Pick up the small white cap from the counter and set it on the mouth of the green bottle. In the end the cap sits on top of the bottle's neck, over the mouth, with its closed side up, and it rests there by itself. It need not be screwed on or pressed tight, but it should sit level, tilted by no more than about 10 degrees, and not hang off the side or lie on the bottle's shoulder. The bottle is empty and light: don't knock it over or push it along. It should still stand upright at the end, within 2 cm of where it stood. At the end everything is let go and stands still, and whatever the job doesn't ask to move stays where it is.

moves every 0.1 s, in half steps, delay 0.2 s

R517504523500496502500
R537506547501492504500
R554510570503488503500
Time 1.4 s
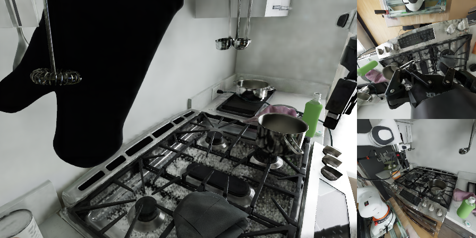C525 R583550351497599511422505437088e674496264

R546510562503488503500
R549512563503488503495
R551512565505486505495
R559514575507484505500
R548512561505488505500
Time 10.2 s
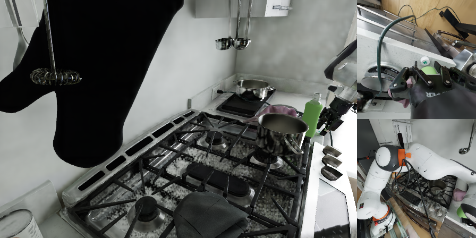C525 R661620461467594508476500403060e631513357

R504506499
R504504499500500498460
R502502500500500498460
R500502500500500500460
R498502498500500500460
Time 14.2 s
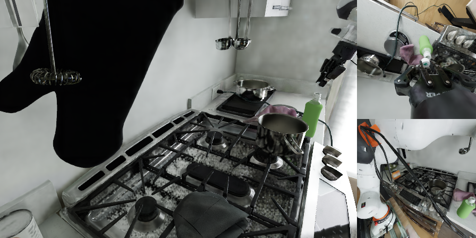C525 R647563463467594511477503403029e636498341

R490494473492504500490
R494496473492504500490
R496496474494502499490
R496496474494502499490
R496496474494502499490
R494496475494502499490
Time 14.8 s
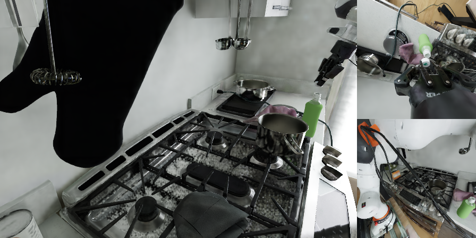C525 R646562463467594511477503403029e636497341

R495498479494502501490
R497498486
R501500494
hold
hold
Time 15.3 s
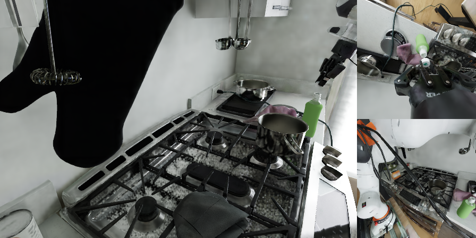C525 R645562460467594508476500403029e636496339

R503502503
R503502503
R503502503
R503502503
R503502503
R503502503
R503502503
R503502503
R503502503
R503500503
R503500503
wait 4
R501512504
R501522504
R501528504
R501532504
R499530504
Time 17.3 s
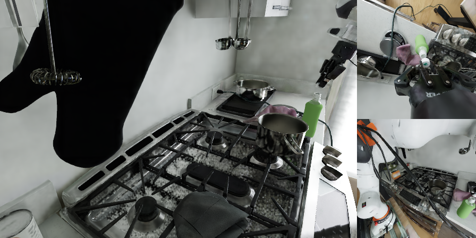C525 R646563460467594507476499403029e636496339

R497528505
R497524505505498503490
R495524505507498503490
R495524505507498503490
R493520506507498505490
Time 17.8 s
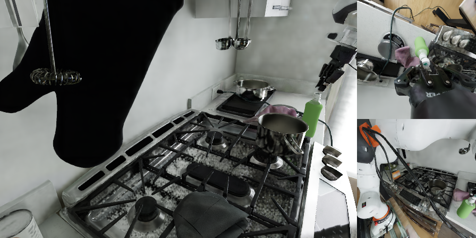C525 R646567459469595505475497403029e635497341

R491518506507498505490
R491514506507498505490
R489510506507500505490
R489508506507500505490
R489508506507500505490
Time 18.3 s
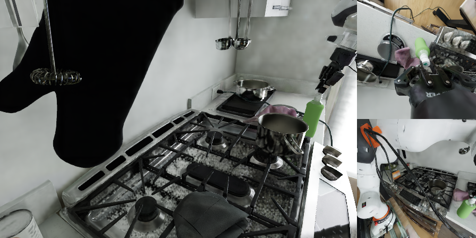C525 R647569460469595506476498403029e635498341

R490506502505498505490
R491502498
R495498495
R499498494
R499498496
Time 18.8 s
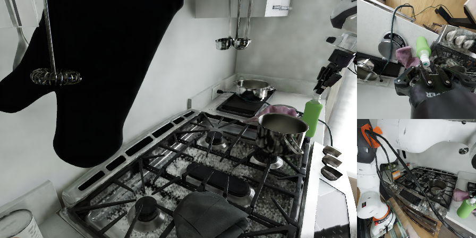C525 R646571461468594508476500403029e635497341

hold
hold
hold
hold
hold
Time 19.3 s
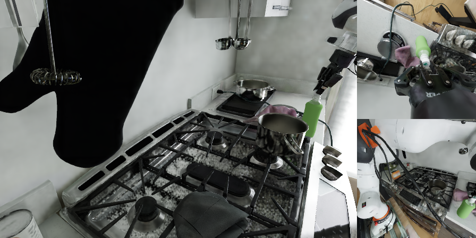C525 R645571460467594508476500403029e636497340

R502498502500500498517
R502498502500500498517
R502498502500500498517
R502498502500500498510
hold
hold
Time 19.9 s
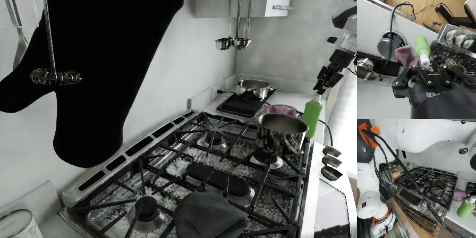C525 R645571460467594508476500403046e636497340

hold
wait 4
R512474497500502500540
R521446495500502500540
R534402488498502500540
R541370481497500503530
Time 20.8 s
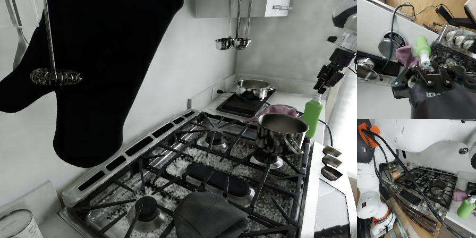C525 R646569461468594509476501403054e636497340

R531394481497500503521
R517434484497502503512
R501476487494502501500
R490502490492500500500
R488508490492500500500
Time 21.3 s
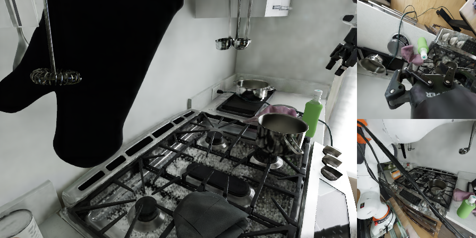C525 R654551460467594511476503403089e640495338

R490508492492500500500
R495506495
R500502498
hold
R504500501
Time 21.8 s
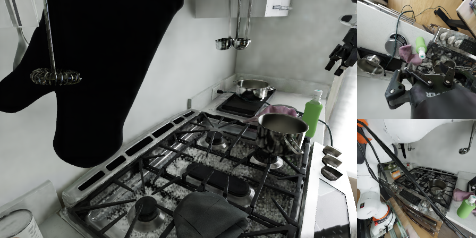C525 R652552458467594508476500403089e640495339

R504498501
hold
hold
hold
hold
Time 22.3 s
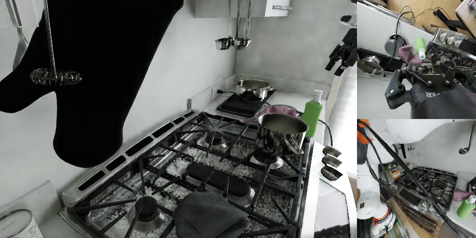C525 R652552459467594508476500403089e640496339

hold
hold
hold
hold
hold
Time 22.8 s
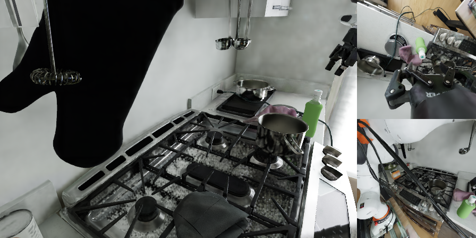C525 R652552459467594508476500403089e640496339

hold
hold
hold
hold
hold
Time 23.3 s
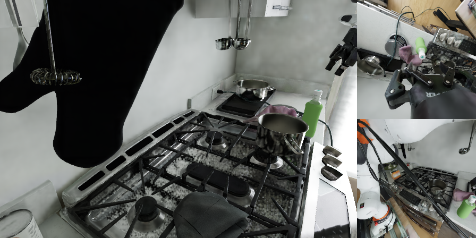C525 R652552459468594508476500403089e640496339

hold
hold
hold
hold
hold
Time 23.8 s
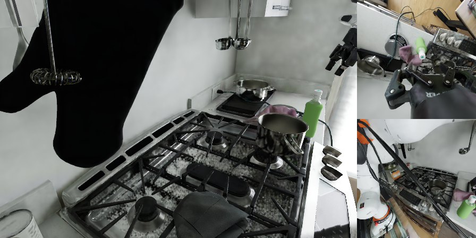C525 R652552459468594508476500403089e640496339

done
